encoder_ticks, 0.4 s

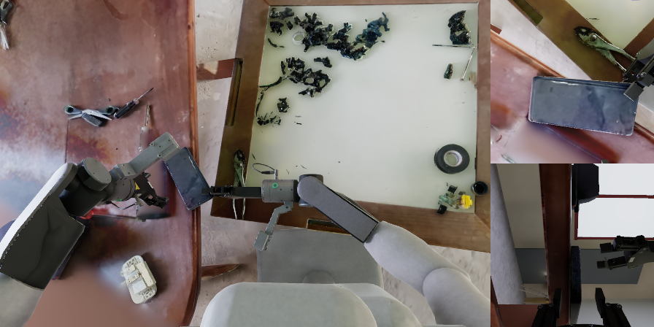R joints 13 7 -51 -75 -85 -38 -16, 295 245 130, 8 100 1, 0 -1 100, 39. L joints -19 100 31 -124 -37 56 -47, 308 369 187, 13 -1 -99, -82 -56 -11, 70. Camera 156 -24 977, 23 19 -95, -4 -98 -21
2193,2126,1468,1194,1079,1620,1871,39,1832,3188,2404,639,1625,2681,1518,70

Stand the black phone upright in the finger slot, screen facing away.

2208,2122,1449,1207,1089,1632,1871,39,1802,3218,2426,616,1574,2697,1571,70
